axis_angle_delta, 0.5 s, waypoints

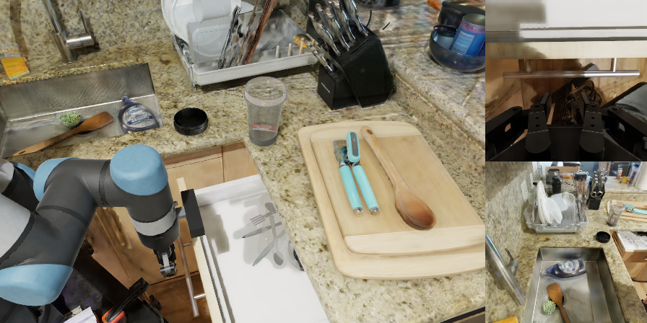R 266 -155 128, 1 -1 -100, -59 -81 0, 36. Camera 78 -483 782, 56 41 -72, 59 -80 0

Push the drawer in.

position: 0.8 -0.4 -3.6; rotation: 0.78 0.48 0.41 0.3; gripper: 3.6
